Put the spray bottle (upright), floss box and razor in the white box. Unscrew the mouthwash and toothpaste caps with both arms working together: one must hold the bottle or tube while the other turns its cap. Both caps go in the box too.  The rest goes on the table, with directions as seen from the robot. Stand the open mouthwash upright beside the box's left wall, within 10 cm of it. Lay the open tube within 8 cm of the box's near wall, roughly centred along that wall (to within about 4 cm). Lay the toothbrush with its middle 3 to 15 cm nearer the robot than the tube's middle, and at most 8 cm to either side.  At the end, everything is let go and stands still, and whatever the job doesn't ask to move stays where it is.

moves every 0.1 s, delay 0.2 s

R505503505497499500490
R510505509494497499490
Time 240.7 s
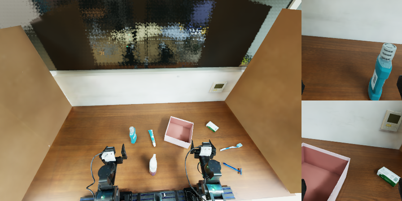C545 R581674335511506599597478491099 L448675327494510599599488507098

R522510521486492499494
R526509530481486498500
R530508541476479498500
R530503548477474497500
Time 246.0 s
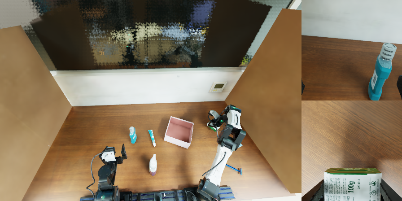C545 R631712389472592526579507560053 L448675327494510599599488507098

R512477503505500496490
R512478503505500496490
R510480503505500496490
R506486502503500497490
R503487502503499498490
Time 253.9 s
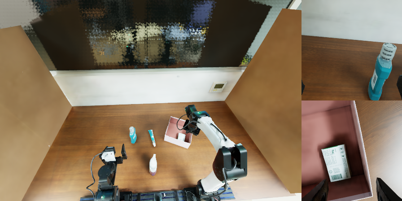C545 R579686353518596520578498437051 L448675327494510599599488507098

R565514450503550501500
R565513451503550501500
R564514451503549500500
R563515451503549500500
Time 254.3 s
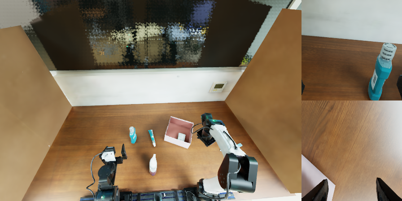C545 R601693336524597505533497406051 L448675327494510599599488507098

R562516450502548500500
R558515453502545500500
R553517455500542501500
R537516465499531501500
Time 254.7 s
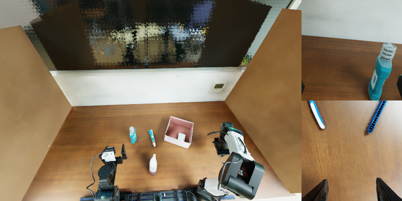C545 R623698321523597494480499402051 L448675327494510599599488507098

R527511476500523500500
R516503490502512499500
R510499495502507498500
R507497500502503498500
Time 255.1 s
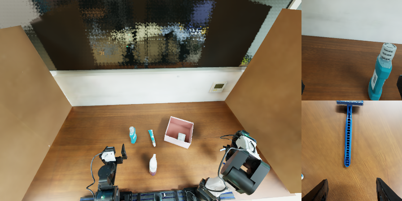C545 R633703311518597486454495412051 L448675327494510599599488507098

R506497500502502498500
R506497500502502498500
R506497500501502498500
R504497500
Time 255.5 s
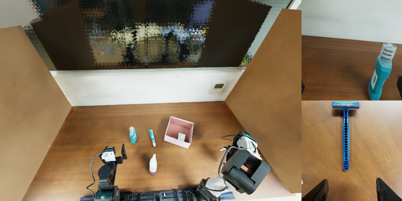C545 R633703311518597486452496412051 L448675327494510599599488507098

R503497501
R503497501
R503497501
R502498500
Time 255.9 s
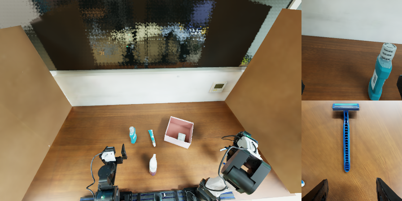C545 R634703311518597486451497413051 L448675327494510599599488507098

hold
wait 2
R502505500501500500495 L504495497499502501495
R504511499501500500495 L509489495498504501495
R506523497500500501492 L522470486497511504492
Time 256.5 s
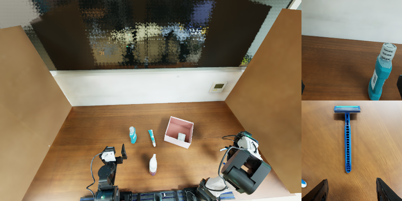C545 R635702312520597487451498413048 L448676327494512599599488507096

R504535493498499503492 L534448479498518506492
R500545489496498505492 L549449470496527509492
R498546488495498506492 L561461464493534511492
R495538489495497506495 L567478460490539512492
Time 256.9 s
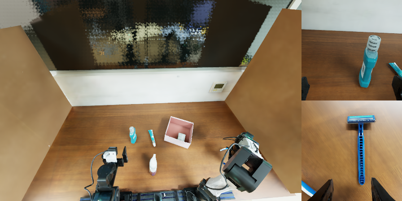C545 R641709313524597490448504414037 L458669321510523597599491492085

R492531490496497506500 L563484459490537513492
R490524491497497505500 L557494462490532512492
R489522492497498505500 L554501465490528511494
R488518492497498505500 L537520477494515506500
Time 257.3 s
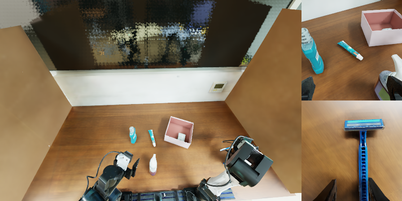C545 R643717312523597489449503414033 L485667305554543573581499441073

R488515492497498505500 L526534485497505502500
R488512492497498505500 L512534494
R488511493497498505500 L504530499500494500500
R488511493497498505500 L499513505501493498500
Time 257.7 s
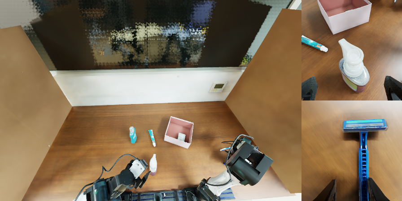C545 R643718312523597489449502414033 L497677296564552557567500426071

R488511493497498505500 L497504506501494498500
R490509494498498504500 L497499505501495498500
R493506497499498503500 L498498504501497498500
R497502499 L499498503501497498500
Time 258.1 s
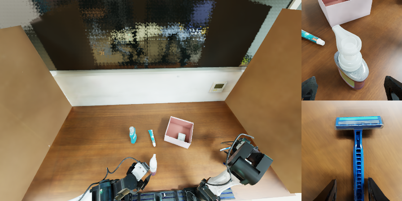C545 R641721310520597487450499414033 L498681296561552560570500428071

L499498502
R499501500500500500495 L499499502
R499500500500500500495
R499500500500501500492
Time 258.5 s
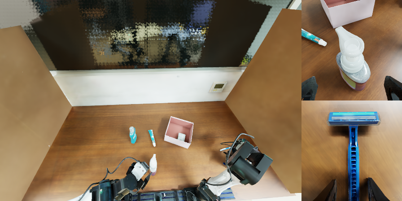C545 R640721310519597487451498413030 L497680297561550561571499430071

R500500501500501500492
R500500501500500500492
R500500501500500500492
R501500501501500500492
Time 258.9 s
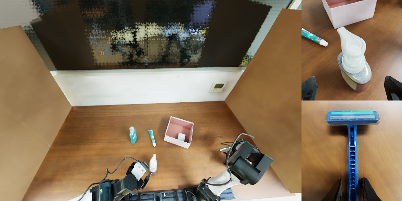C545 R640721310519597486451497413019 L497680297560550562572499430071

R501500502501500499493
R501500503501500500494
R500500502501500500495
R500500502501500500495
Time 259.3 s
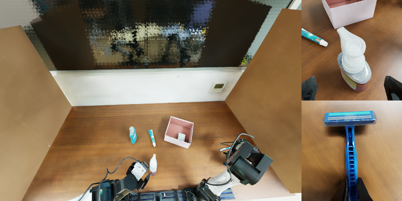C545 R640721309519597486451497413010 L497680297560550562572499430071

R500500502501500500495
R500500502501500500495
R500494503501500500506
R499488503
R499471504
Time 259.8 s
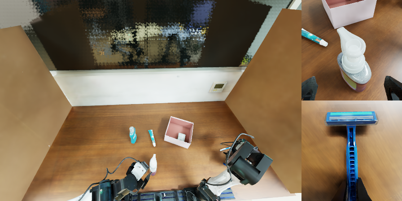C545 R640721309519597486451497413009 L497680297560550562572499430071

R500454506
R507438511504501495500
R511432514506501492500
R509445513505501492500
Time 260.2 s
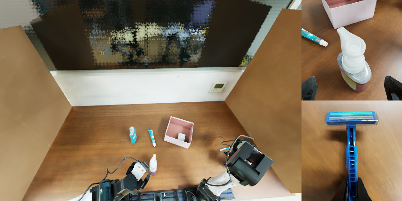C545 R637713308513598483451491413009 L497680297560550562572499430071

R507458510504500493500
R505473507503500495500
R505479506503500495500
R505482506503500495500
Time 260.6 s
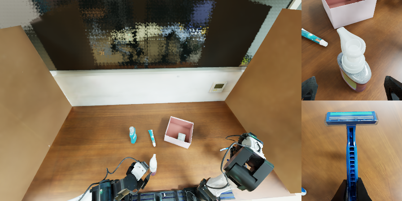C545 R638702310515598485450494413009 L497680297560550562572499430071

R505482505502500495500
R505483505502500495500
R505483506503500494500
R505486504502500495500
